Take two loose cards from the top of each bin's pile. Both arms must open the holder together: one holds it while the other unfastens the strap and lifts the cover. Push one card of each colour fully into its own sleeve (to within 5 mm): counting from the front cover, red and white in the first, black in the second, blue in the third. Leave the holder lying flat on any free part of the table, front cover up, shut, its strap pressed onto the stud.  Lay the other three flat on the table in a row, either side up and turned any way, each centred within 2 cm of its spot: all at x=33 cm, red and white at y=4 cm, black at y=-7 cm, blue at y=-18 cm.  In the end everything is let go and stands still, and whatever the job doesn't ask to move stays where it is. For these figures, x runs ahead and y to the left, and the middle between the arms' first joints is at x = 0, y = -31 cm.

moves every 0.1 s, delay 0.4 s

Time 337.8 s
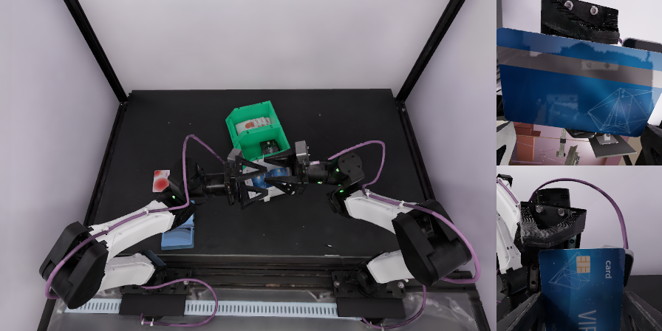C559 R504666348401487503503502600053 L508667342600496506495402517087

L500502500
L500502500
L500502500
L500502500
L500502500
L500502500
L500502499
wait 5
L499500503505499500500
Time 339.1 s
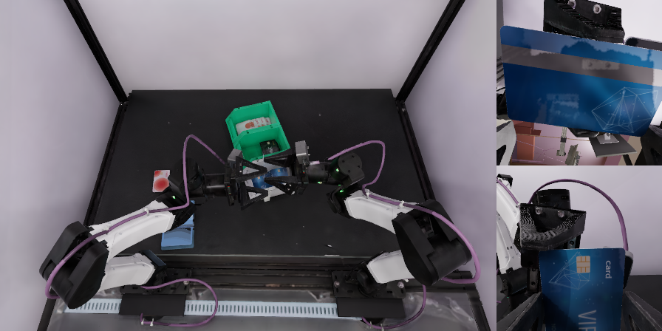C559 R504666348401487503503502600053 L508668342600496505495402518087

L499500506509499500500
L499501508513499500500
L498501511515499500500
L498500509512499500500
L499498506508499500500
R500498499 L500498504504499500500
R500498499 L500497503
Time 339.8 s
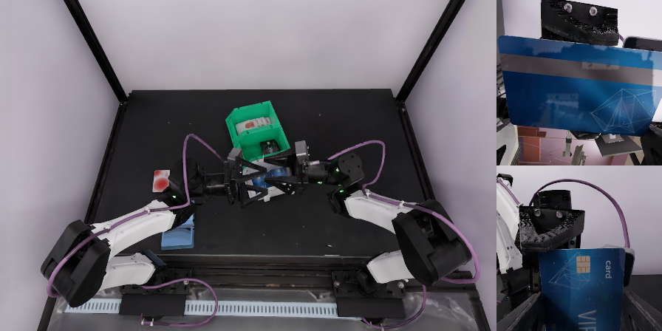C559 R504666348401487503503502600053 L508668343600496505495401511087

R500498499 L500497503
L500497503
L500497503
L500497503
L500497503
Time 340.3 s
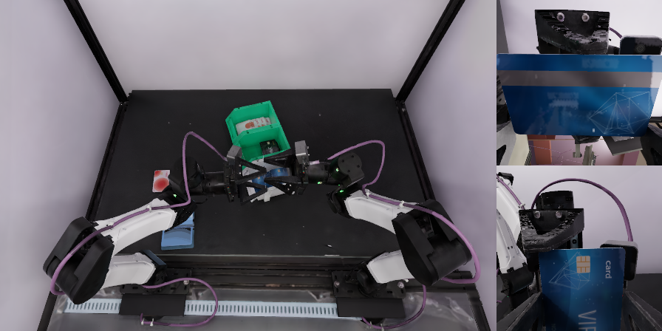C559 R504667348401488503503503600053 L507669344600495505495400504087

L500497502
L501498502
L501498501
L501498501
hold
hold
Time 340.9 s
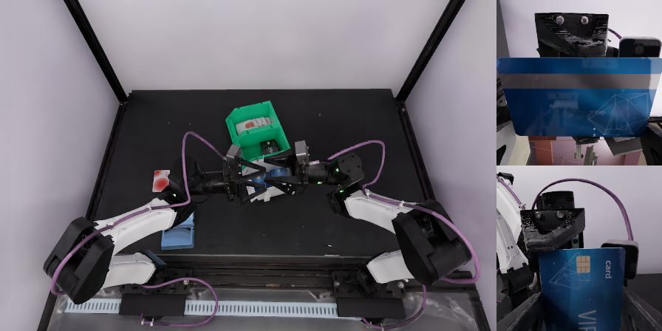C559 R504667348401487503503502600053 L507669344600495505495400502087

hold
hold
R500501501499500500505 L500500500500500500495
L500500500500500500495
hold
